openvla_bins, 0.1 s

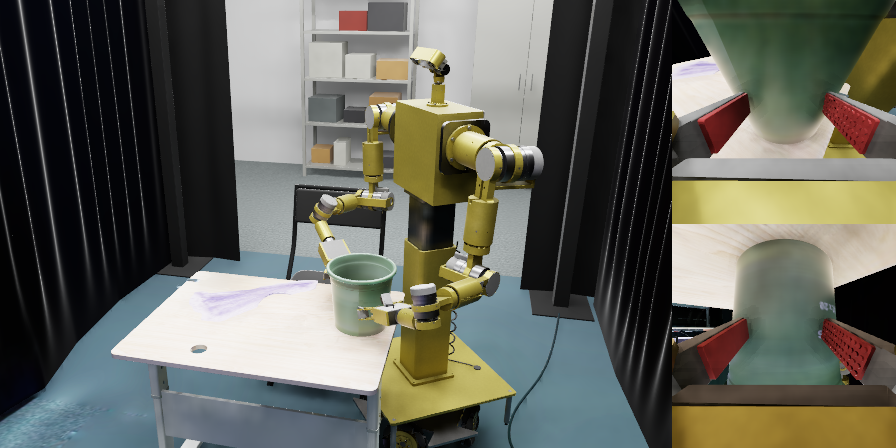R 48 200 1968, 33 63 -70, 94 -12 33, 77. L 111 253 1808, -34 2 94, 93 -13 34, 77. Camera 959, 0 -94 -34

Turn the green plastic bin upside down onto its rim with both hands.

125 124 123 122 127 125 218 125 123 124 134 127 131 218
